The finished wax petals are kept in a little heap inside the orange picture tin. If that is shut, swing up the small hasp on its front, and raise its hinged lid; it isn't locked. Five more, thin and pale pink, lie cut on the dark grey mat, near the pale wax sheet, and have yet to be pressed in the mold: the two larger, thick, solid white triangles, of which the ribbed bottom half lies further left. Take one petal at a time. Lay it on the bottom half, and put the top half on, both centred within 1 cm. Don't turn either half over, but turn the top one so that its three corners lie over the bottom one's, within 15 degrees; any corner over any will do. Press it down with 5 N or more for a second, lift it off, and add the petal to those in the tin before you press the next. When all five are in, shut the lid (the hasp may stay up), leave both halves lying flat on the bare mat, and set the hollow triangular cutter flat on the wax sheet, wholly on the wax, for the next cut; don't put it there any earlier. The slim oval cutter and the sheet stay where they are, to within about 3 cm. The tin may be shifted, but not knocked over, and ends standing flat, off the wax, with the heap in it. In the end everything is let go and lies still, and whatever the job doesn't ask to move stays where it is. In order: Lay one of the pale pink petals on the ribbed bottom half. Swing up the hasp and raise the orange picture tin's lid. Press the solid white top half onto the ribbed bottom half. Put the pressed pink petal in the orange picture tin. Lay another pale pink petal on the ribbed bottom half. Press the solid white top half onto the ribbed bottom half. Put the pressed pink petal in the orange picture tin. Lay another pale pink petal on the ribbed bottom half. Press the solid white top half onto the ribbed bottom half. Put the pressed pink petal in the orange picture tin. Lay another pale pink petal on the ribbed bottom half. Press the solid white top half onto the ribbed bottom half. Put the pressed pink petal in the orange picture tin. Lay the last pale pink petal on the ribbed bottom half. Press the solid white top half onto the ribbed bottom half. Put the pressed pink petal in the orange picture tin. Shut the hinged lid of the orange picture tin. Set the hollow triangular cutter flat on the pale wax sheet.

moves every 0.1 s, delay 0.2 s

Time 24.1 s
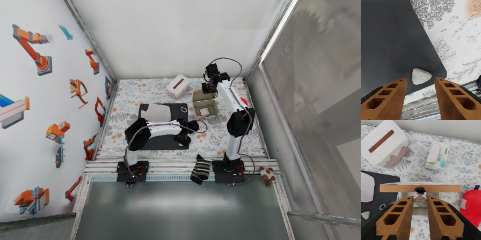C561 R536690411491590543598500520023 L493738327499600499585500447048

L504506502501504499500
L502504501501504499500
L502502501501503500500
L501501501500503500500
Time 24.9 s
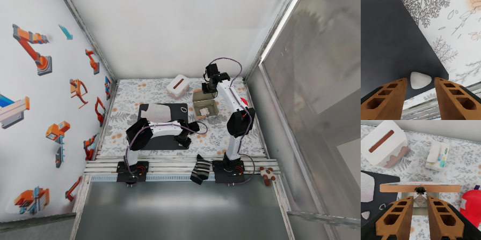C561 R536690411491590543598500520023 L493740327499600499583500444048

L502499502
L502499502
L502498502
L502498502
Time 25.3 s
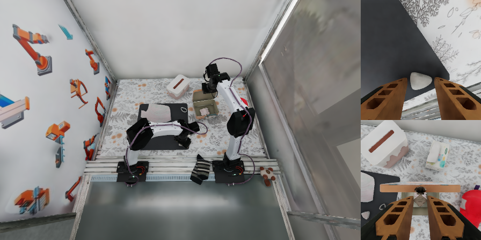C561 R536690411491590543598500520023 L493741327498600499582500443048

L502498502
L502498501
L502498501
L502498501
L502498501
L502499501
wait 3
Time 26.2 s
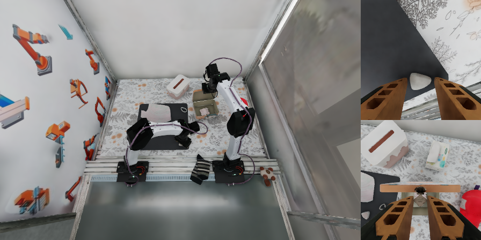C561 R536690411491590543598500520023 L494740327499600499582500443048

hold
R499500501500501500514 L500500500500500500494
R499500501500500500511 L500500500500500500494
R499501500500500500506 L500500500500500500488
R500505498 L500500500500500500488
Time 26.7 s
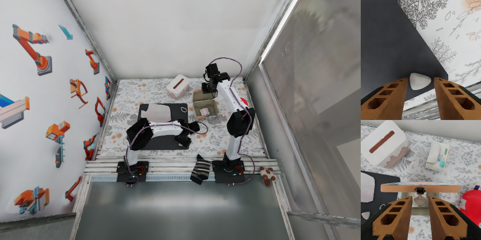C561 R536688411491589545598500520034 L494740327499600499582500443043

R500506498 L500500500500500500488
R500506498 L500500500500500500488
R500506498 L500500500500500500494
R500506498 L500500500500500500494
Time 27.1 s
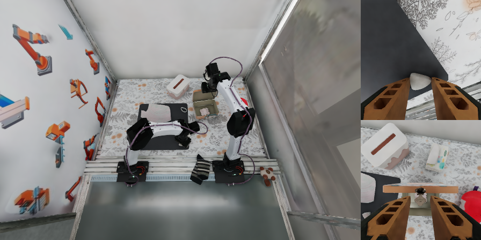C561 R536688411491589545598500520034 L494740327499600499582500443038

R500505498 L500490500500500500494
R500503498 L500481500500500500504
R501499490 L495466503500502500500
R503496481 L487456504500505502500
